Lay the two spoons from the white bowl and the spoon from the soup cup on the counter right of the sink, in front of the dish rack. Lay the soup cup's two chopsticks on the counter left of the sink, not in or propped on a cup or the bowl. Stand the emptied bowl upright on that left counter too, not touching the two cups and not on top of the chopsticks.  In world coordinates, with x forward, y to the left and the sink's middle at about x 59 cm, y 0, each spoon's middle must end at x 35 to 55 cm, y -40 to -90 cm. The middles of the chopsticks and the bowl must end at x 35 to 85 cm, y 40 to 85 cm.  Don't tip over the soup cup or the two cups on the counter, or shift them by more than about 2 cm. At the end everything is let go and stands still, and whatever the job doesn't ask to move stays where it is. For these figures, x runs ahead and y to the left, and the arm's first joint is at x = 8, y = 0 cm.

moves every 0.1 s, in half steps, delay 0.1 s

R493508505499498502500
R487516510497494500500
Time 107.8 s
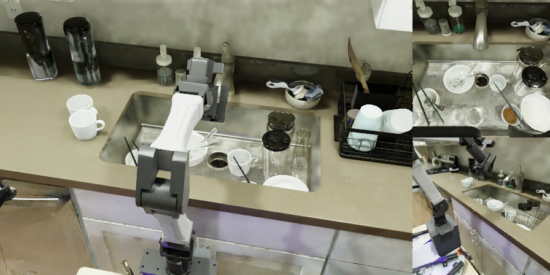C543 R500696479514567573598500482073

R468542526493488502500
R450570539487480503500
R427610551479474503494
R414642551473470504494
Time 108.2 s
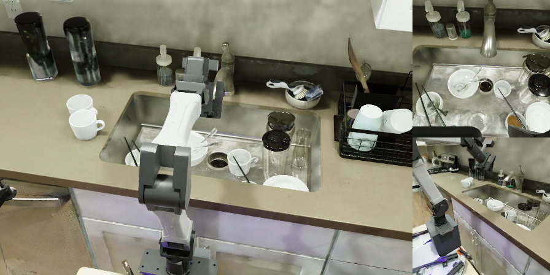C543 R496697485510564576599500487071

R402658549471466504500
R401658545472466503500
R399656544475466502495
R397654540476464501495
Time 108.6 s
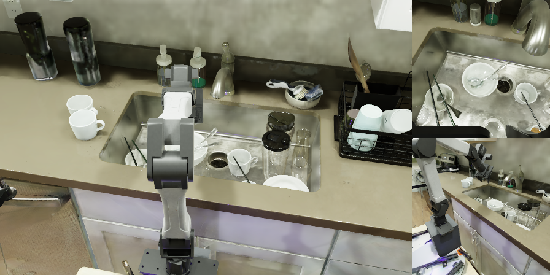C543 R481717497497570571600500504065

R398656533477464502500
R398656530479464501500
R395648527484466500500
R392642530487466500500
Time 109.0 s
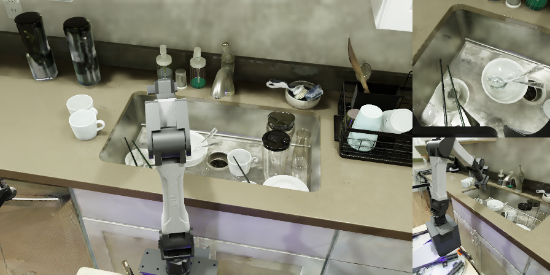C543 R465739506486575564598500521061

R395626527491466498500
R401616522494468498500
R417600509494472498500
R429588504493478496500
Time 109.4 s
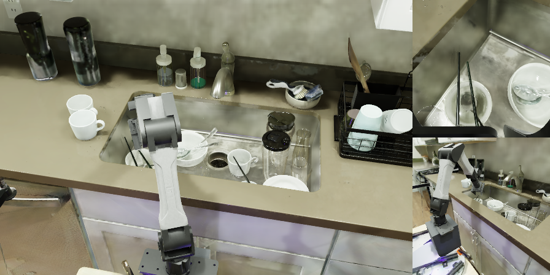C543 R449758512477576560593499537061

R449564502494484498500
R461548504496488499500
R477534499494492501500
R487528494494494501500
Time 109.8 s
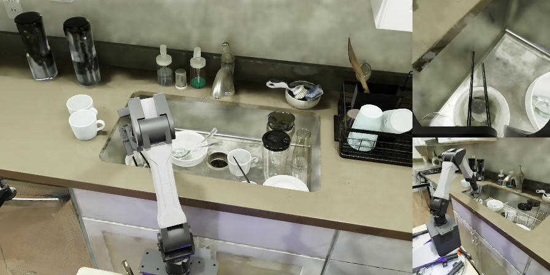C543 R442765514473577558590499543061

R489528488493496499500
R491530485493496499500
R491530485493496499500
R490530484493496499500
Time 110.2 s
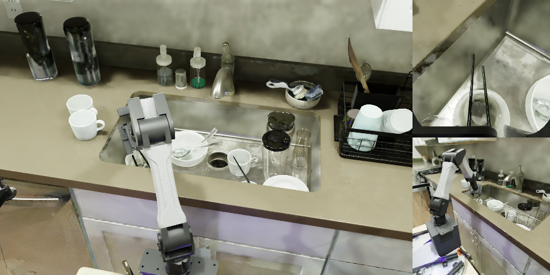C543 R441765515473577558590498543061

R490526487493496499500
R493516489
R497506495
hold
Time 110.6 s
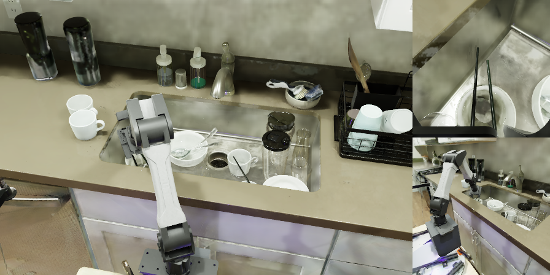C543 R440768513473578556589499545061

hold
hold
hold
hold
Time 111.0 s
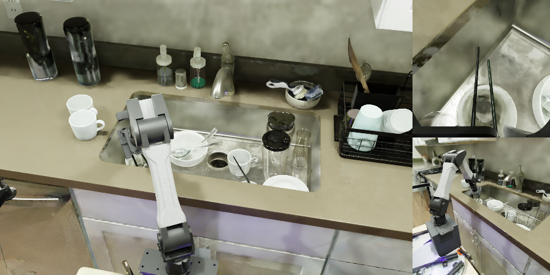C543 R440768513472579555589500545061

R498506506
R495512512
R492530522
R490546528
R490550528497500500500
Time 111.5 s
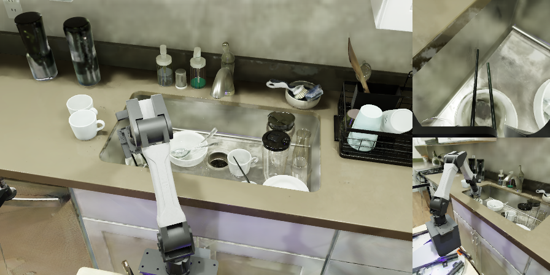C543 R439771515472579555589500545061

R491544526
R492528522
R493518518
R497508510
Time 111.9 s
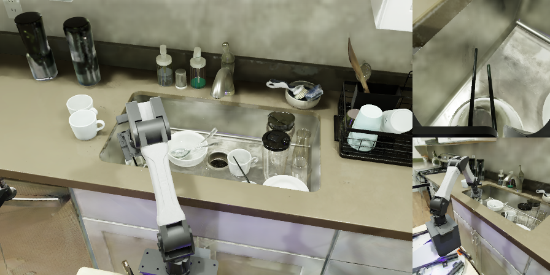C543 R438778519472580554589500545061

R498504506
R500504503
R500504503
R500504500
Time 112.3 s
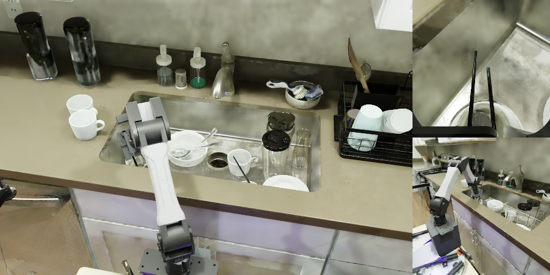C543 R438778520472579554589500545061

R500504500
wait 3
R500502500500500500460
R500500500500500500460
R500500500500500500460
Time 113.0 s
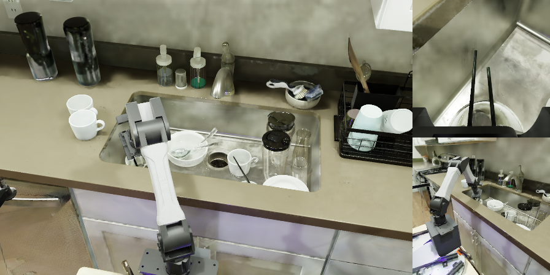C543 R438778520472579554589500545036

R500500500500500500475
R502500501500500500490
R502500501500500500490
R502500501500500500490
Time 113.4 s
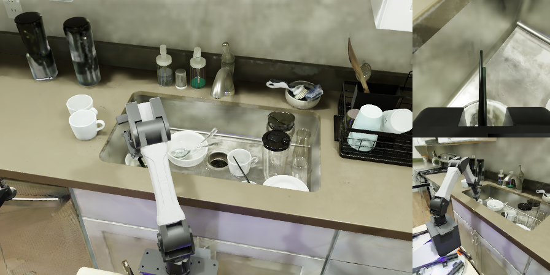C543 R437778520472579554589500545010

R500490503
R499482504
R498456509
R497434510
R494408516
R492384522509500502490
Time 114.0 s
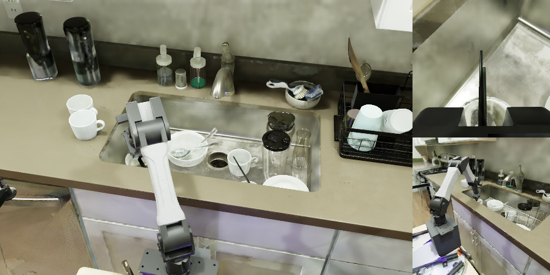C543 R438778519474582550589501545010

R490378528513500503490
R489384532517500504490
R491410526515500504490
R496436515510500503490
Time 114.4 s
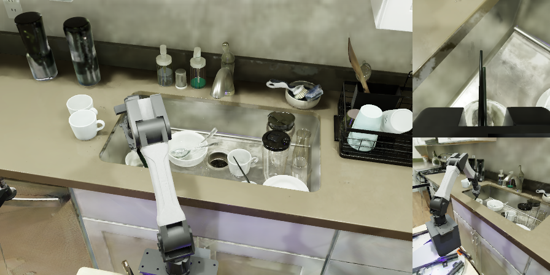C543 R437767521473581551589501545010

R497452510509500502490
R498454509509500502490
R496454507509500502490
R496452507509500502490
R498458506507500501490
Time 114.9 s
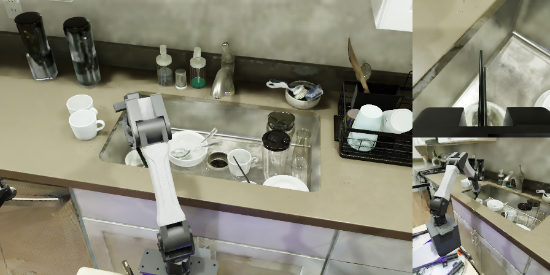C543 R437766522473581552589501545010

R499470504
R500492497
R501508496
R501508496
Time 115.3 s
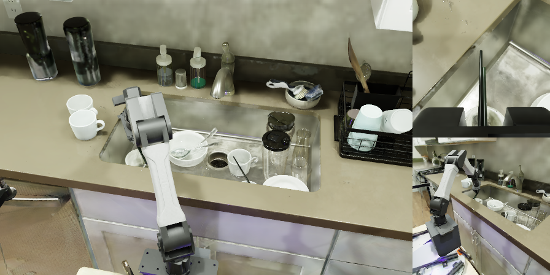C543 R436760523472579555589500546010

R503508497
R504508498
R504508498
R504508498
R504508498
R503508497
R503508497
R507496498499502504490
R510484498499502507490
R517450496500502513490
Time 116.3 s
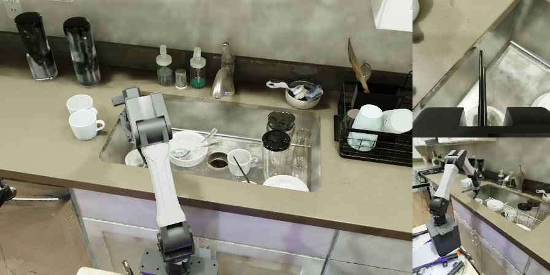C543 R436761522472579554589500546010

R518414497505500519490
R507376495510490526490
R494354495514482530490
R464356478515466526490
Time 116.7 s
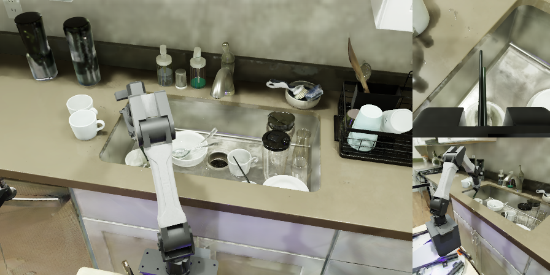C543 R438751520467577554588505547010

R442370460512456520490
R421392448513444513490
R400400446516436508490
R371410443520426504490
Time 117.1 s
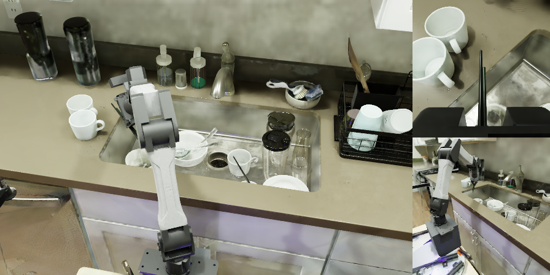C543 R432734514452573548577510563010

R359414438524420502490
R355432437524418499490
R359452436524416496490
R361484440522418495490
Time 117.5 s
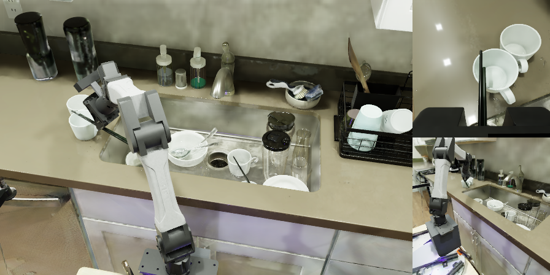C543 R411726501438573530547504588010

R362524441518420491490
R383566447510430488490
R401582457507440488490
R434578479504458493490
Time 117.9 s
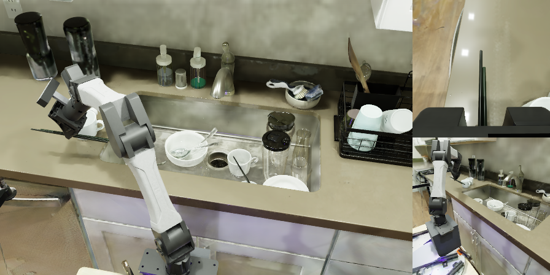C543 R388730488435576507504495600010

R455570494501472496490
R475566508495486496490
R484568510493492496490
R486562507491496498490
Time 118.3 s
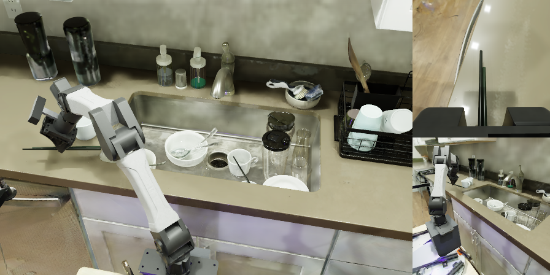C543 R383739488438579500494495600010

R489554504491496498490
R489536504494498501490
R489524504495498503490
R489516504
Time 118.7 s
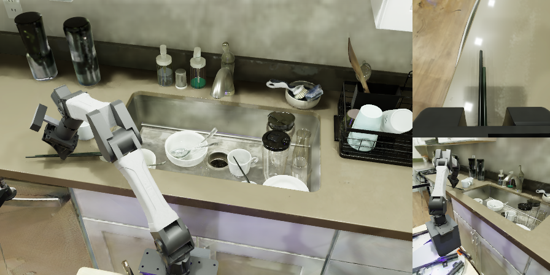C543 R383746488441580497493498600010

R489514504
R489514504
R489512504
R489512504
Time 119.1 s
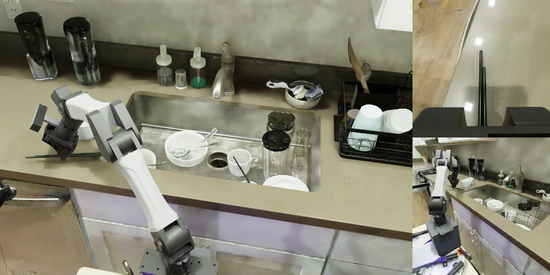C543 R383747488440580497493499600010

R493512502
R497508500
hold
R499496504
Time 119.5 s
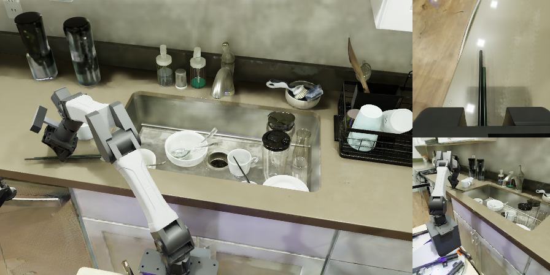C543 R382749488440579495492501600010

R500496503
hold
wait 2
R502500501501500498517
R502500501501500498517
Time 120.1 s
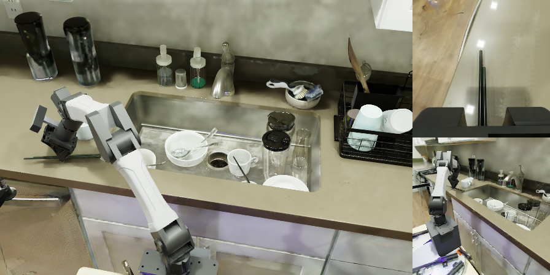C543 R382748488439579495492500600011

R502500501501500498517
hold
hold
hold
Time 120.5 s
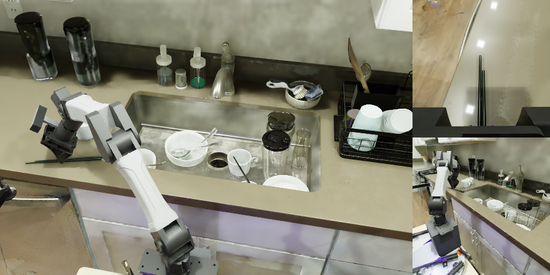C543 R382748488439579495492500600028

R502488501503500500500
R504476501504500501500
R504444498508500506500
R505412497512500510500
R518392494515502510500
R528382494515506510500
R552402499513512503500
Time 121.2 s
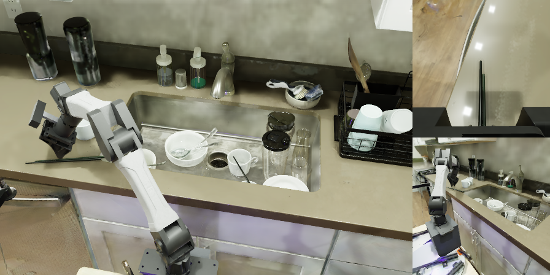C543 R382740487437577498492496600028

R578432502508518496500
R621468514502530488500
R650492520498538483500
R667512524499546479500
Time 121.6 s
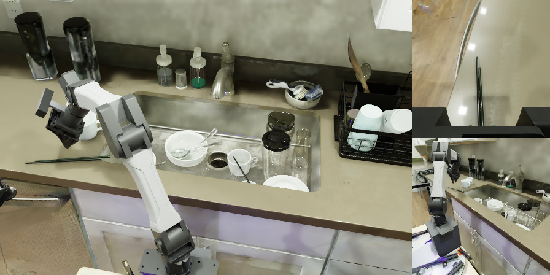C543 R393731488438578505499493600028

R671522525499548476500
R670534520498548475500
R668546522496548476500
R664558524496548476500
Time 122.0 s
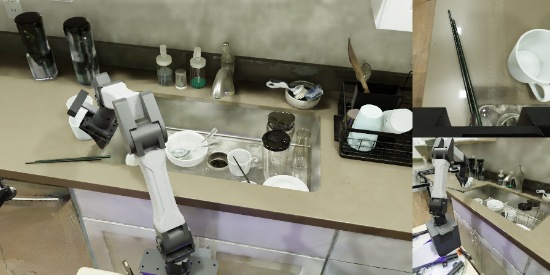C543 R420738493450585516522494597028

R660566523495546475500
R644574523493542476500
R632586523491538477500
R601600516485530480500
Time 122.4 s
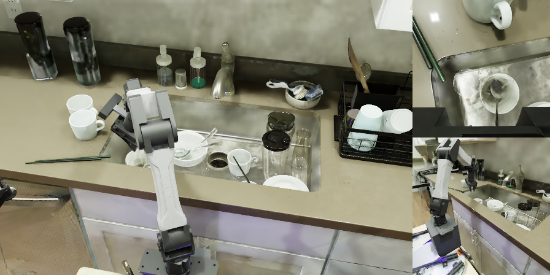C543 R446748502465590527544490589028

R577608507480524483500
R546580504485516490500
R525548510491512495500
R514514514498508499500
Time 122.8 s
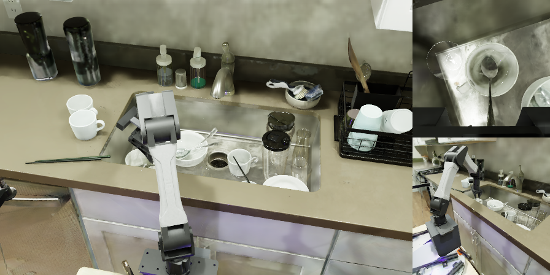C543 R455764502474594520550496586028

R508500512501508498500
R509500505501506498500
R510504500498506499500
R508504499498506499500
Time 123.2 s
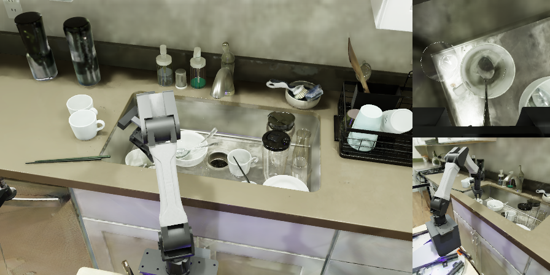C543 R455763503473594521551495586028

R508504499498506499500
R508504499
R507504498
R504504498
hold
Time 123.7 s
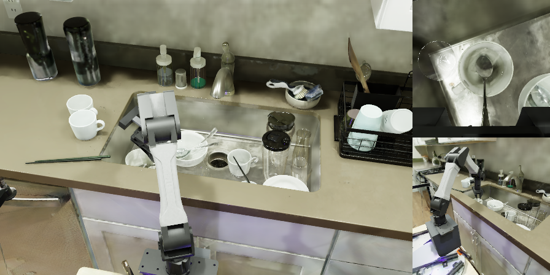C543 R456764503474594521553495585028

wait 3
R502508501
R500518503498500499500
R502538507494500498500
R501550511491500498500
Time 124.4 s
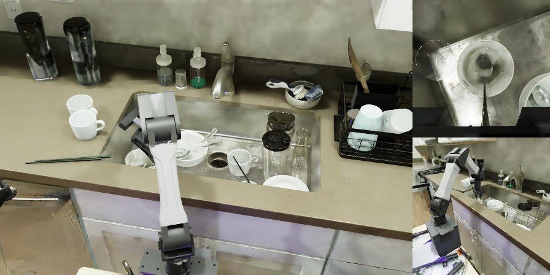C543 R456766504475595520553496585028

R500550513493500499500
R500544510493500499500
R499528507
R498518509
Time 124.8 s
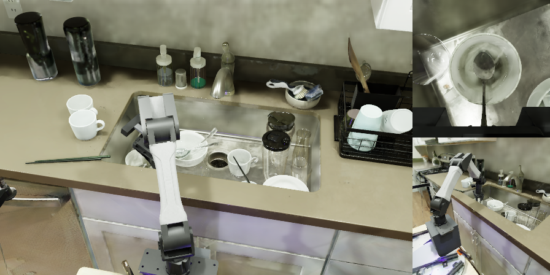C543 R456775505476596516553499585028

R498506506
R499500507
R499496507
R498496506
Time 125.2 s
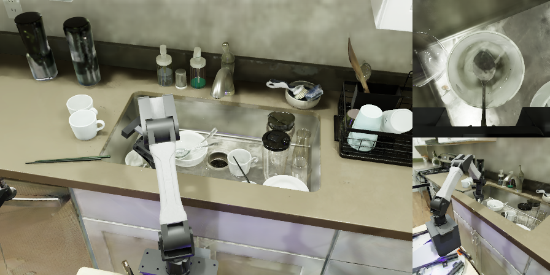C543 R456777505476596515553500585028

R499496504
R499498504
R499498504
R499498504
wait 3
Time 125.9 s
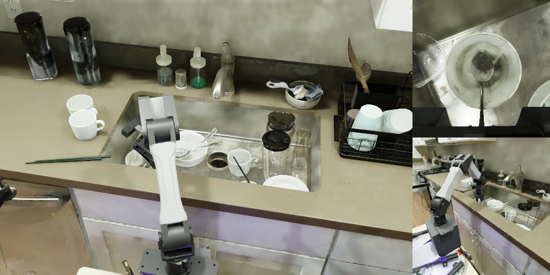C543 R457776506476596516554500584028

R498500499500498500473
R498500499500498500473
R498500499500498500487
R498500499500498500489
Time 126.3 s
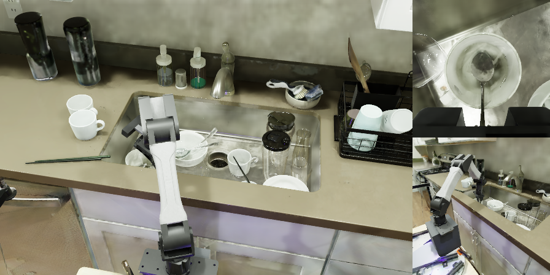C543 R457776506476596516554500584012

R498500499500498500489
R498500499500498500489
R498490499
R498482499
R501460498
R503436497
R507404498
R510374500506500502490
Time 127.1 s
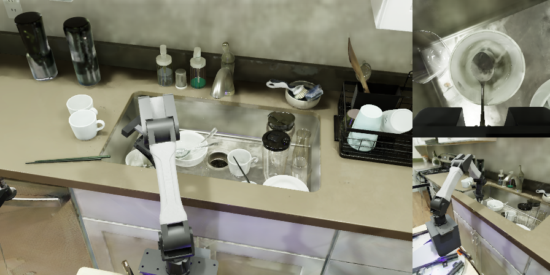C543 R457774502477597510553504585012

R511362515513500503490
R509362523517500504490
R506390521516500503490
R504416511513500503490
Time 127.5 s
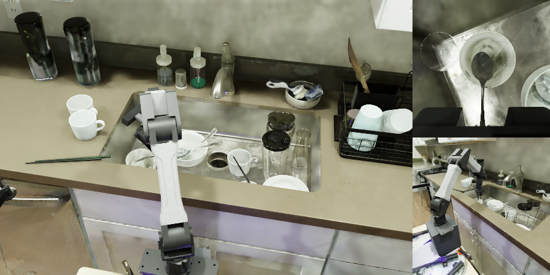C543 R459760503477597511554503584012

R502444507509500502490
R500454503506500502490
R501456506509500502490
R500458510510500503490
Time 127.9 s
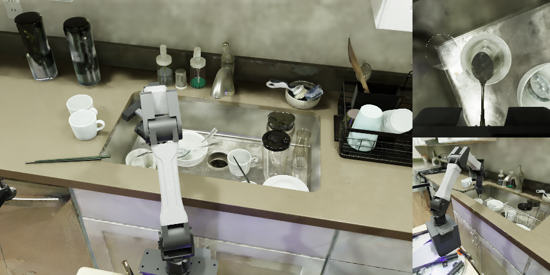C543 R460757502477597511554503584012

R501458508510500503490
R499458507510500503490
R499462507509500502490
R497478503
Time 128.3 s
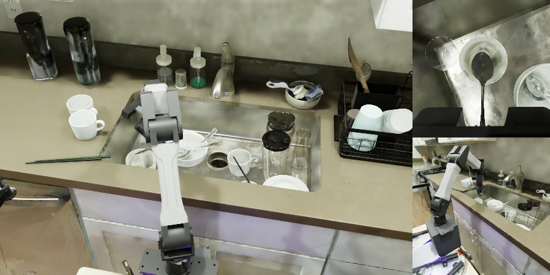C543 R460753504477596515554500584012

R498496499
R499506494
R499506494
R498506496
R498506496
R498506496
R499506494
R499506494
R499506494
R498506496
R511502493497504500490
R520496491498510499490
R551482482501528496490
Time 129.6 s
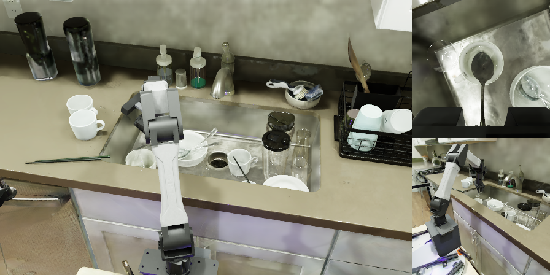C543 R460751504476596516554499584012

R577462478504544493490
R610436479512564489490
R633422480517578486490
R645420472518586484490
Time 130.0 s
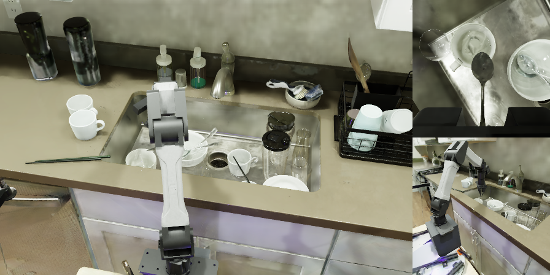C543 R471747499481596519569499572012

R649428467517590483490
R644436463520590482490
R644440460520590482490
R644440458521590484490
